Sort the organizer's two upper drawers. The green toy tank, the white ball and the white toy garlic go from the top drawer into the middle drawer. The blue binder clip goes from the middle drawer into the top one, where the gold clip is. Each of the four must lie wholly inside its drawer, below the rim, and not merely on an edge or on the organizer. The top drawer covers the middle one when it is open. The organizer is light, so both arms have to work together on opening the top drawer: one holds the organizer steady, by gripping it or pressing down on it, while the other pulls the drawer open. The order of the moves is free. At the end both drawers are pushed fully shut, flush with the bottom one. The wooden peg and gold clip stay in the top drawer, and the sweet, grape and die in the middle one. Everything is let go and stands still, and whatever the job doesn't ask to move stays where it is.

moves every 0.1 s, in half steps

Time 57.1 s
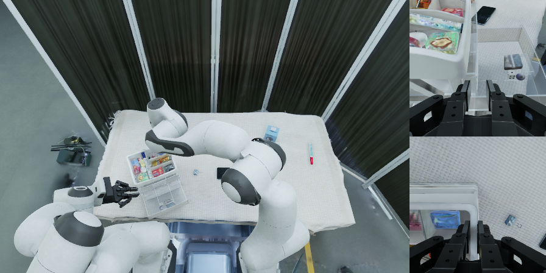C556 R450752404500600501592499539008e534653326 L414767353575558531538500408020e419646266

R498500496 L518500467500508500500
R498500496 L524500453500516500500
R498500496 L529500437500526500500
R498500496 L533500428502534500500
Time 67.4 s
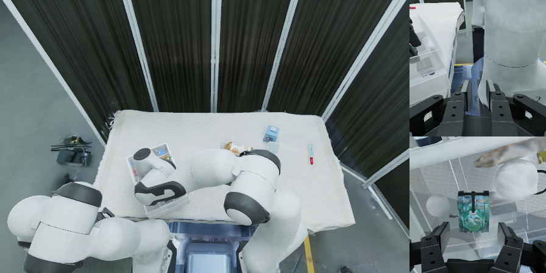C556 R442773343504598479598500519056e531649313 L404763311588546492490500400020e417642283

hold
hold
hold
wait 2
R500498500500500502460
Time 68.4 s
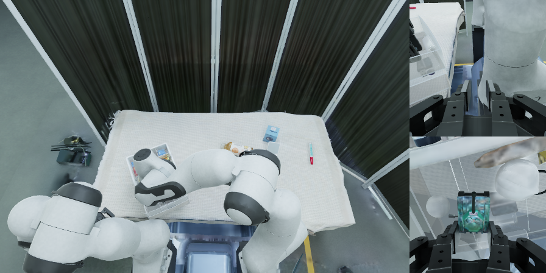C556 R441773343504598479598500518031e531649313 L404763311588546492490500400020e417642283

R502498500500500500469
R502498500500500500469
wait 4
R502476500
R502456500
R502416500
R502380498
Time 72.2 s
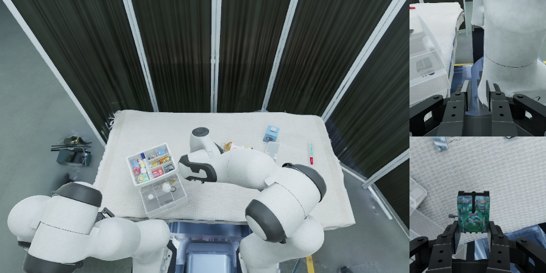C556 R489772369495598482593498464031e548642300 L404763311588546491490500400020e416642283

R484582501496498506490
R484588501496496506490
R484592501496496506490
R484584501496496504490
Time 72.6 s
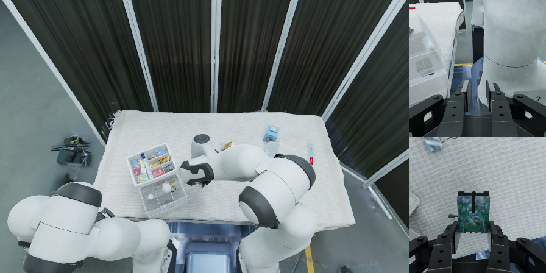C556 R489784368494598482593499463031e545644309 L404763311588546491490500400020e416642283

R486584501496496504490
R486578503498494504490
R486572505498494502490
R488552505500494502490
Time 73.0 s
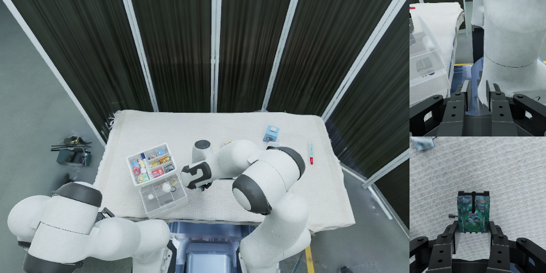C556 R488795368493598481593499463031e542647318 L404763311588546491490500400020e416642283

R488544505
R488536509
R488534509
R490534508
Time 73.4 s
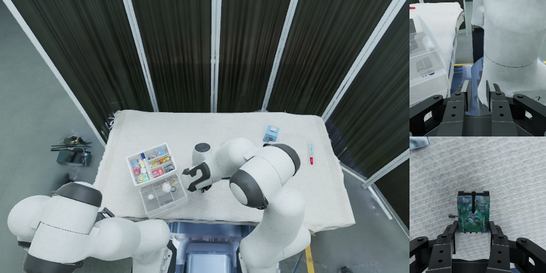C556 R488799368493598481593499463031e540649321 L404763311588546491490500400020e416642283

R490530508
R491530510
R491528510
R491528512
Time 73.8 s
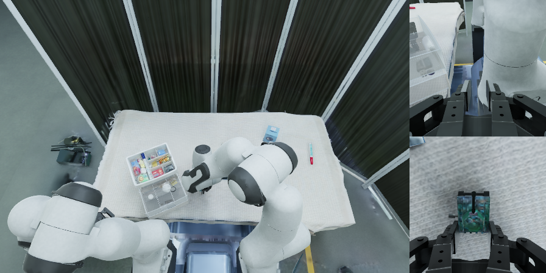C556 R488802367493598481593500463031e539651324 L404763311588546491490500400020e416642283

R491528512
R491522512
R489516513
R489512515
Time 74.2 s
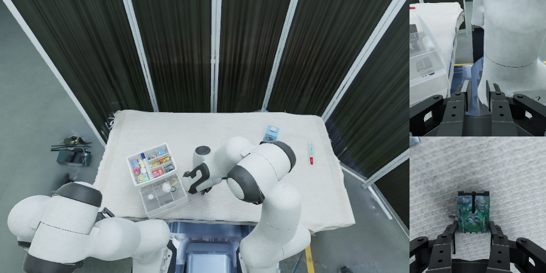C556 R488804367493598481593500463031e539651326 L404763311588546491490500400020e416642283

R489510515
R489510515
R489510515
R491510512
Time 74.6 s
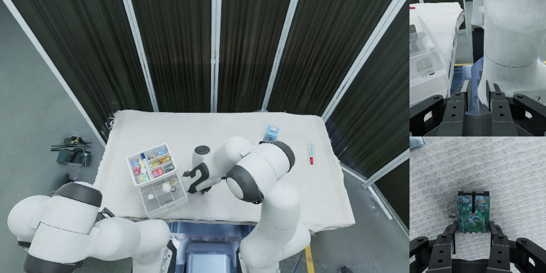C556 R487805368493598481593500464031e538652326 L404763311588546491490500400020e416642283

R492508508
R496506504
hold
hold
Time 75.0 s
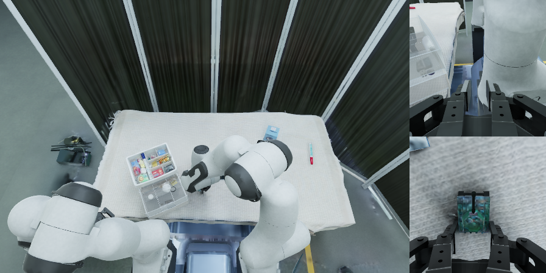C556 R486806369493598480594500465031e537653328 L404763311588546491490500400020e416642283

R502496498
R502496498
R502496498
R502496498
R502496498
R502496498
R502496498
R502496498
R502496498500500500521
R502496498500500500521
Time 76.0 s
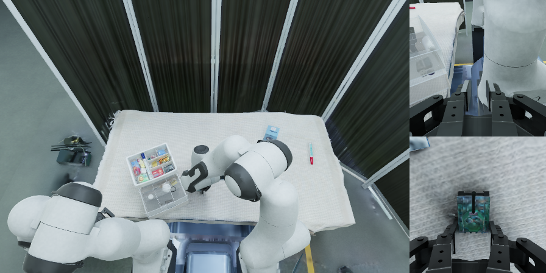C556 R486806369493598480594500465034e537653328 L404763311588546491490500400020e416642283

R502496498500500500521
R502496498500500500515
R502496498
R504498498
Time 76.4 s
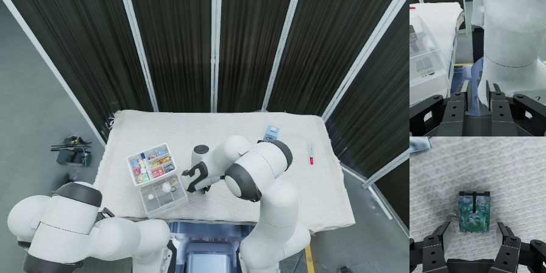C556 R486806369493598481594500465052e537653328 L404763311588546491490500400020e416642283

R504498496
R504500496
R502500496
hold
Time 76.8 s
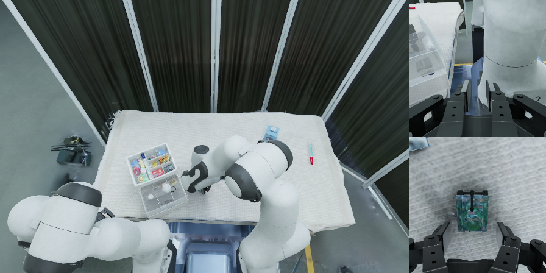C556 R487806369493598481594500465052e537653328 L404763311588546491490500400020e416642283

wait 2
R500474500
R500448500
R500416500500510500500
R500394500502520500500
R500404508504536498500
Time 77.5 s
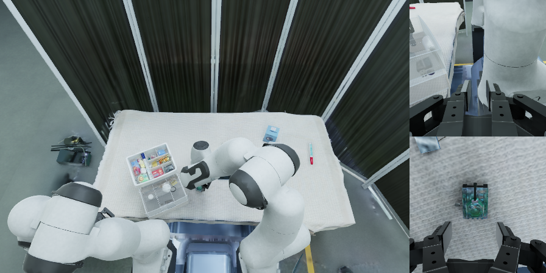C556 R486795370493598482593500463052e540649320 L404763311588546491490500400020e416642283

R499424514506550496500
R495456522506556496500
R491482530504560496500
R490498539502560496500
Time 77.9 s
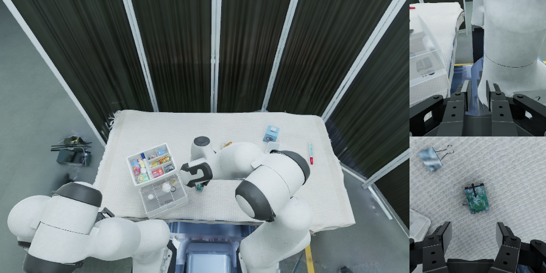C556 R486787373491599488580500441052e543645313 L404763311588546491490500400020e416642283

R488504551504560496500
R485504559504560496500
R481506561506558494500
R475508563504558494500
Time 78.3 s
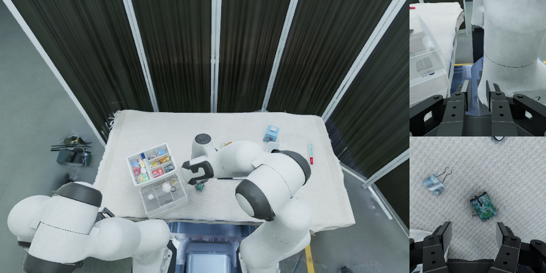C556 R487785379491599493560500420052e544645313 L404763311588546491490500400020e416642283

R473512563504558494500
R473516563504558494500
R473518565504558492500
R473518567502558492500
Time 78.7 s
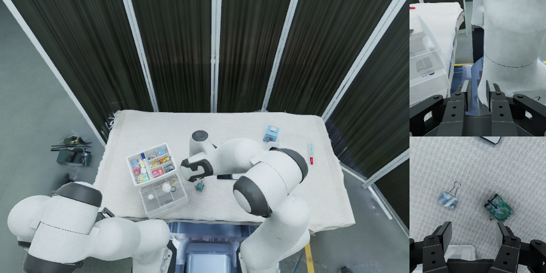C556 R485784386493600497535500406052e542646316 L404763311588546491490500400020e416642283

R473518569502558492500
R475520565500558492500
R479524559500558490500
R484524543498542492500
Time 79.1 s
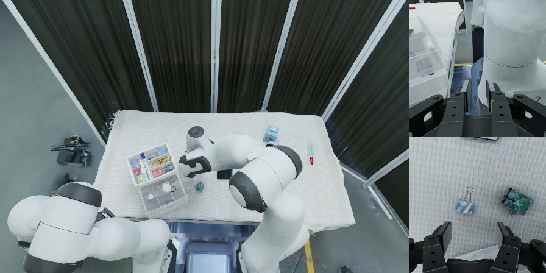C556 R484784393495600500511501401052e540648319 L404763311588546491490500400020e416642283

R485532531498532492500
R489536523498526494500
R491538520498524494500
R491538518498522494500
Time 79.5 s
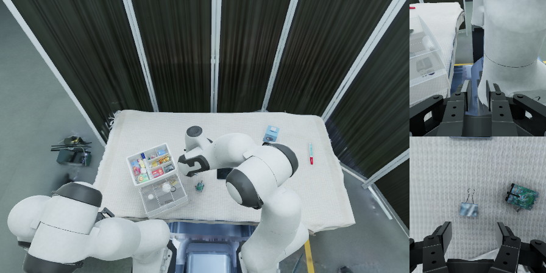C556 R483787395497600500497500400052e538650322 L404763311588546491490500400020e416642283

R489538521500520494500
R489538523500520494500
R487536523500518494500
R489530521502514496500
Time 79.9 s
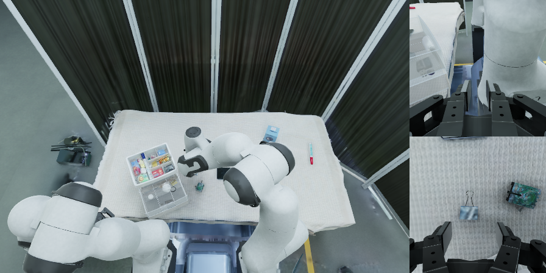C556 R483789395499600499490499401052e537651324 L404763311588546491490500400020e416642283

R489526521502510496500
R489522519502508498500
R489518519502506498500
R489518519502506498500
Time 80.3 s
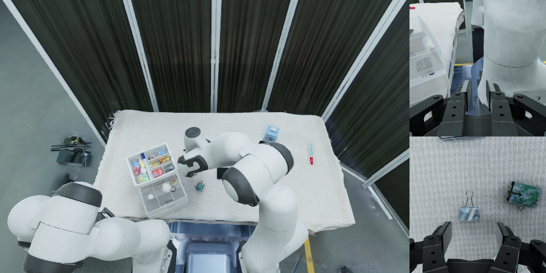C556 R483790395499600499488499401052e536652324 L404763311588546491490500400020e416642283

R489518519502506498500
R491518516
R493514512
R496510508
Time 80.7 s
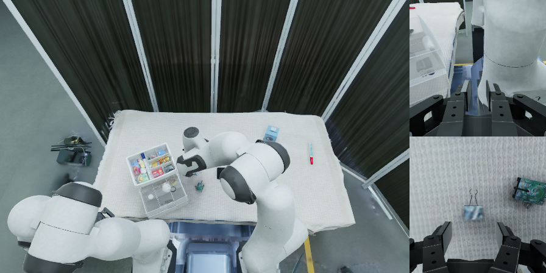C556 R482792397500600500486500401052e534653326 L404763311588546491490500400020e416642283

R498502504
hold
R502494498
R502494496
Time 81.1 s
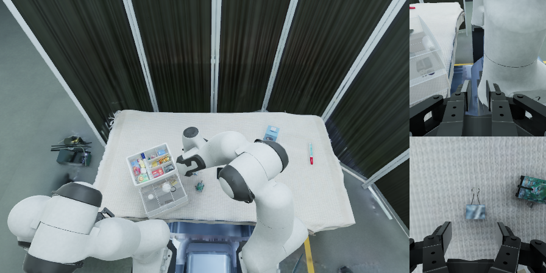C556 R481793398500600500486500401052e534654327 L404763311588546491490500400020e416642283

R504494496
R504494496
R504494496
R504494496
R504494496
R504494496
R504496494
R504498494
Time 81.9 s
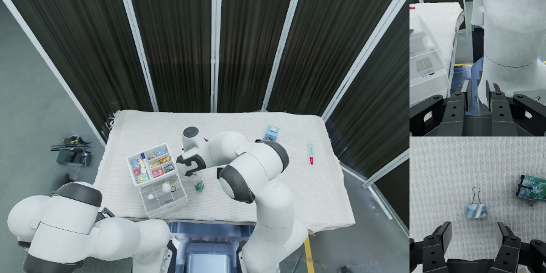C556 R481792398500600500486500401052e534654327 L404763311588546491490500400020e416642283

R504500494
R504500496
hold
hold
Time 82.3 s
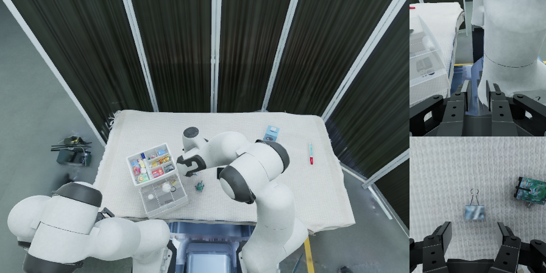C556 R482792397500600500486500401052e534653327 L404763311588546491490500400020e416642283

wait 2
R496518500
R494538500
R492554500
R490564504500498500500
R488566507
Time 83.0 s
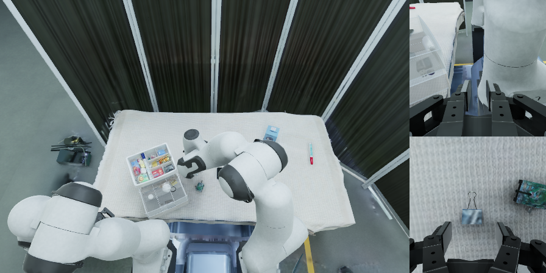C556 R482796396501600499487499401052e533655328 L404763311588546491490500400020e416642283

R486560509
R487550511
R487542513
R485534515
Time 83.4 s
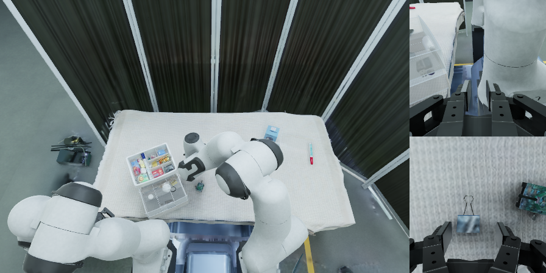C556 R483802396501600499487499401052e531657331 L404763311588546491490500400020e416642283

R485532515
R485534517
R485536517
R485532517
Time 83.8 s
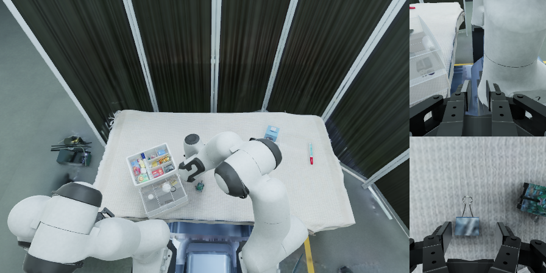C556 R483804395501600499487499401052e531658332 L404763311588546491490500400020e416642283

R485528517
R485522519
R485518519
R489516517
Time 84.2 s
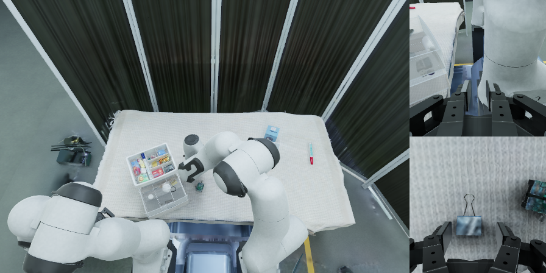C556 R481806396500600499487499401052e530660333 L404763311588546491490500400020e416642283

R492514510
R496508506
hold
hold
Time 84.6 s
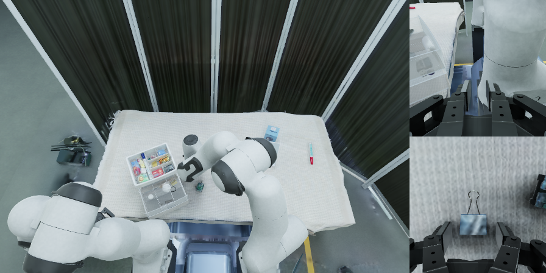C556 R480808398500600499487500401052e528661335 L404763311588546491490500400020e416642283

R502494498
R502494496
R502494496
R502494496
R502494496
R504494496
R504494496
R504494496
R504496496
R504498496
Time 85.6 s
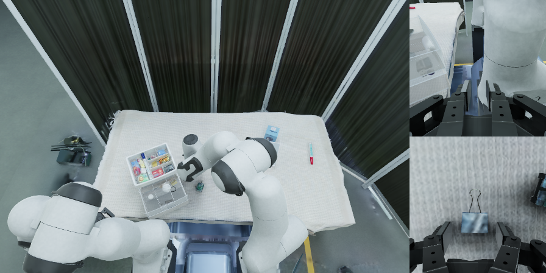C556 R480807398500600500487500401052e528661335 L404763311588546491490500400020e416642283

R504500494
R504500496
R504500496
hold
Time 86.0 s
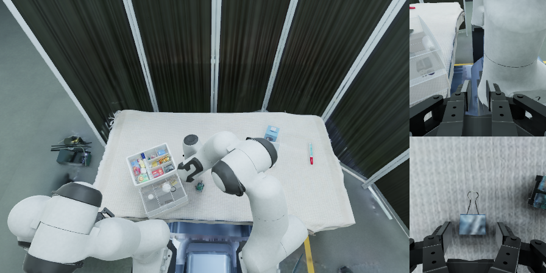C556 R481807397500600500487500401052e529661335 L404763311588546491490500400020e416642283

hold
hold
hold
R500500502500500500460
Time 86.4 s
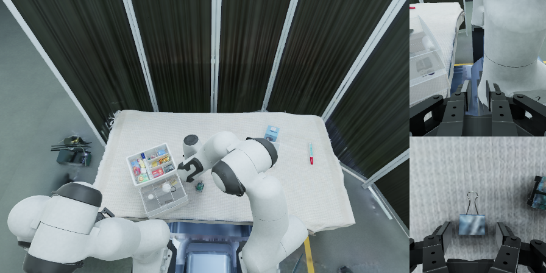C556 R481807397500600500487500401051e529661334 L404763311588546491490500400020e416642283

R500500502500500500460
R500500502500500500460
R500500502500500500464
R500502502500500500472
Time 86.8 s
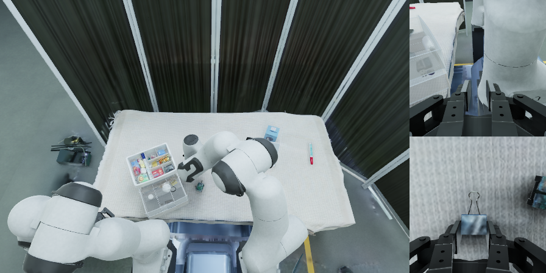C556 R481807397500600500487500401028e529661334 L404763311588546491490500400020e416642283

R500502500500500500472
R500502500500500500472
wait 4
R498480500
R498460500
R498420500
R500384498
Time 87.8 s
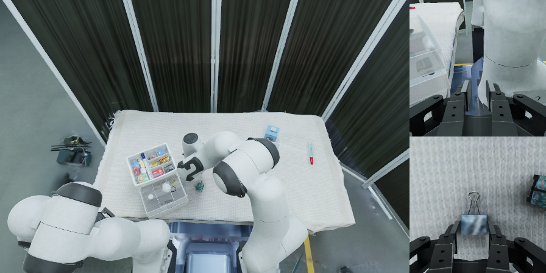C556 R481802398501600500487500401028e530658332 L404763311588546491490500400020e416642283

R500358496
R502348492
R501348488
R499354486
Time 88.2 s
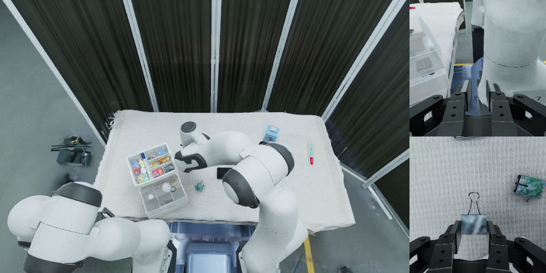C556 R481781399502600501487502401028e537650321 L404763311588546491490500400020e416642283

R499360484
R497364486496500504490
R491370486494500504490
R487374487494500504490
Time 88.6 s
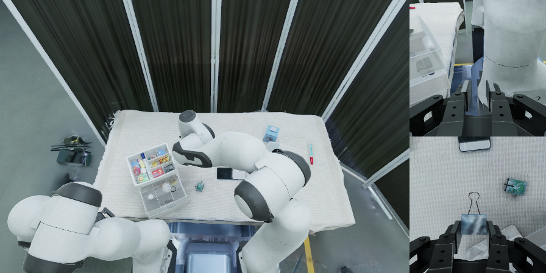C556 R482760398503600502486503401028e544645311 L404763311588546491490500400020e416642283

R475382473494504506490
R466390462494508506490
R453418438494516506490
R444442423494520506490
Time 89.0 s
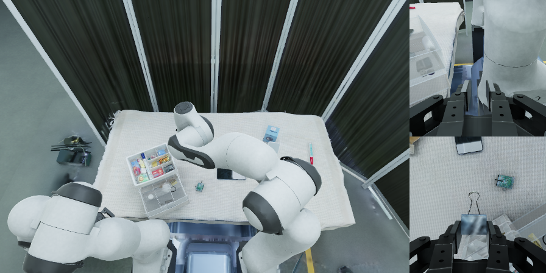C556 R480746395503600503483503402028e547642304 L404763311588546491490500400020e416642283

R440462411494524506490
R450478424492518506490
R454484420492518504490
R456484418492520504490
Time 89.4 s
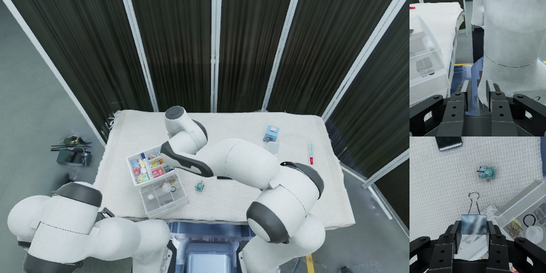C556 R472741384503600502471503404028e548641299 L404763311588546491490500400020e416642283

R451480408494524506490
R447476400494524506490
R447474396494524506490
R449474394494526504490
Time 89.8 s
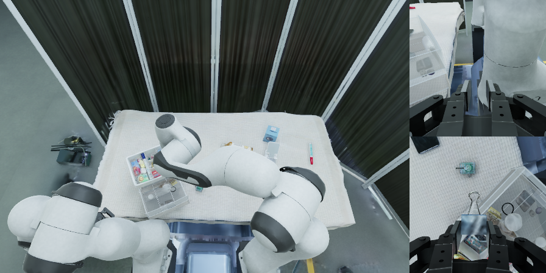C556 R465739373502600502459503409028e549641295 L404763311588546491490500400020e416642283

R449476396494526504490
R449480398494526504490
R449482398494526504490
R456508410494522504490
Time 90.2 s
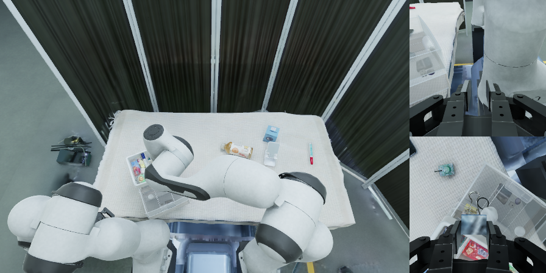C556 R458736360502600503447504415028e550641291 L404763311588546491490500400020e416642283

R462532422492518504490
R475562445492510504490
R482584465494506506490
R485578479494502506490
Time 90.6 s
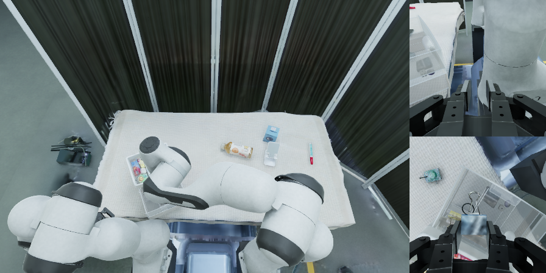C556 R456742353503600503442504418028e550641290 L404763311588546491490500400020e416642283

R485586485492502506490
R481590489492500504490
R480578491494500504490
R480578491494500504490
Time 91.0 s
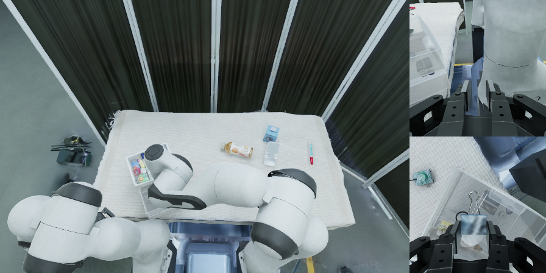C556 R456755352502600501442502419028e547641293 L404763311588546491490500400020e416642283

R482572493
R484566495
R484548497
R484540499
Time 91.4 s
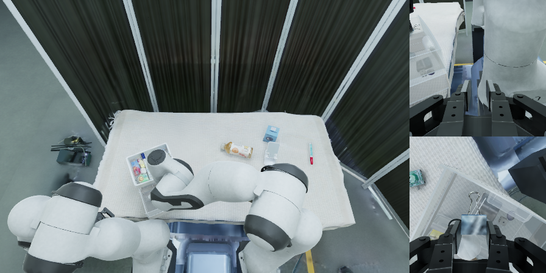C556 R456765351501600500442501419028e543642298 L404763311588546491490500400020e416642283

R484534499
R484534499
R486532499
R486530499
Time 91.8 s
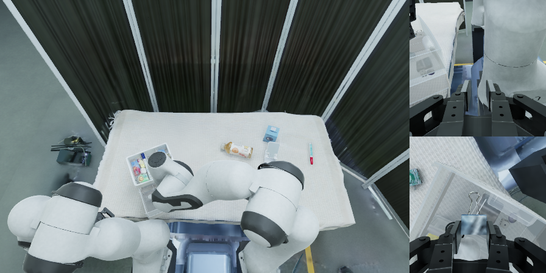C556 R455769351501600500442501419028e541643300 L404763311588546491490500400020e416642283

R486528499
R486526499
R486526501
R486524501
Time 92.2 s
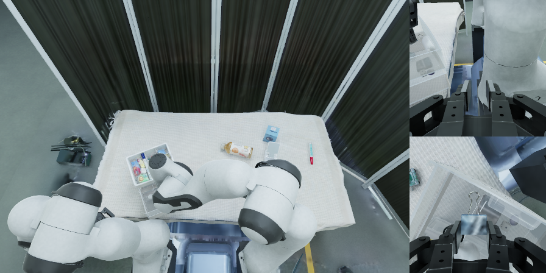C556 R455771351501600500442501419028e540643301 L404763311588546491490500400020e416642283

R486520501
R488514501
R488510501
R488508501
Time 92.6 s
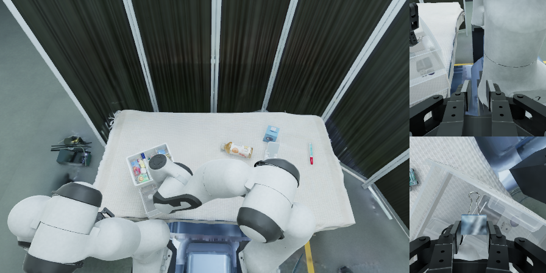C556 R455772351501600500442501419028e539644302 L404763311588546491490500400020e416642283

R488508501
R488508501
R490508500
R492506500
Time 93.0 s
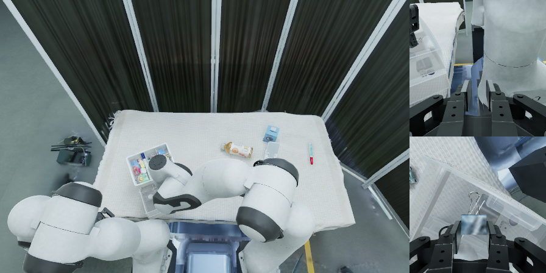C556 R454773351500600500442500418028e539644303 L404763311588546491490500400020e416642283

R494502502
R496500502
R496498502
R496498502
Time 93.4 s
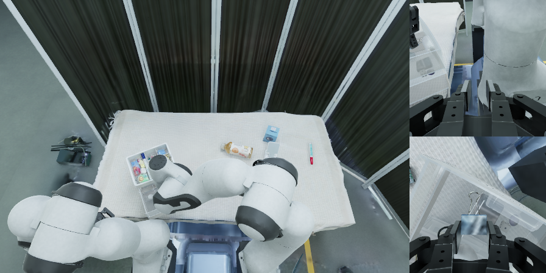C556 R454774351500600500442500419028e538644303 L404763311588546491490500400020e416642283

R496498500
R496498500
hold
hold
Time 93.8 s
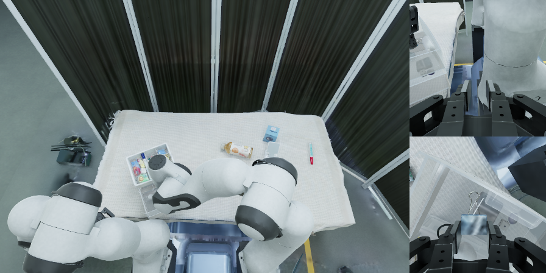C556 R454773351500600500442500419028e538644303 L404763311588546491490500400020e416642283

hold
hold
hold
R502500500500500500515
R502500500500500500515
